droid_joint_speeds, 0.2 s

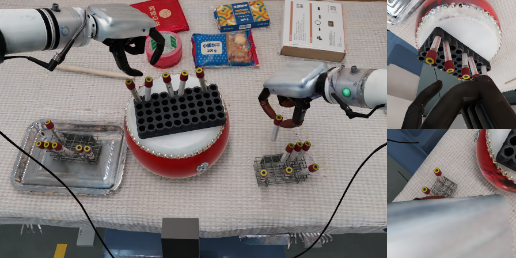R joints 37 -49 34 -115 -25 6 -64, 345 -168 164, -34 24 -91, 75 65 -11, 14, tips -12 96 117, -30 111 147, -27 73 82, -42 76 72, -57 80 60. L joints -66 -45 -16 -108 70 18 -4, 407 90 245, -31 -40 -86, 78 -62 1, 28, tips 8 97 123, 28 123 146, 27 80 87, 42 86 73, 58 86 61. Camera -12 -17 722, 51 3 -86, 2 -100 -2

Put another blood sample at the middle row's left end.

[0.23, 0.08, 0.01, 0.04, 0.11, -0.04, 0.10, 1.00, 0.000, 0.000, 0.000, 0.000, 0.000, 0.000, 0.000, 0.000, 0.000, 0.000, 0.000, 0.000, 0.000, 0.000, 0.000, 0.51, -0.01, -0.14, 0.23, 1.60, 0.11, -1.33, 0.66, 0.000, 0.000, 0.000, 0.000, 0.000, 0.000, 0.000, 0.000, 0.000, 0.000, 0.000, 0.000, 0.000, 0.000, 0.000]
